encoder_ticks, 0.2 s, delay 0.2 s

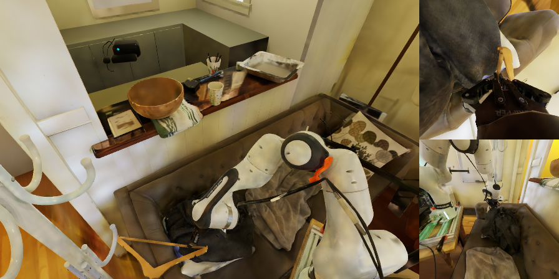R joints -42 46 47 -135 33 176 -61, 512 138 20, 16 53 -83, -40 80 44, 10. Camera 222 404 1045, 41 -60 -69, -82 -57 0
1574,2575,2578,513,2424,4056,1354,10

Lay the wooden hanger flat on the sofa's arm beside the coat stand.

1577,2629,2570,538,2407,4077,1324,0
